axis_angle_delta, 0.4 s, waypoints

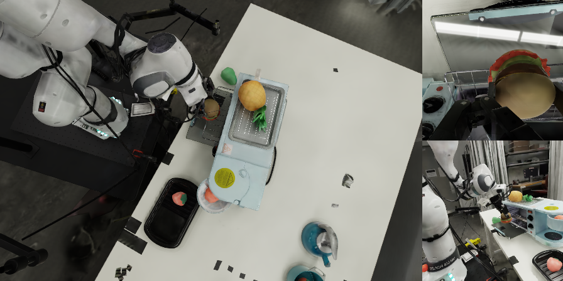R 396 122 142, 34 -2 -94, 9 100 1, 66. Camera 497 -180 947, -7 22 -97, 96 29 0

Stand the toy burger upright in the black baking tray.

position: -0.5 -0.6 1.6; rotation: -0.52 -0.33 0.79 1.0; gripper: 2.6
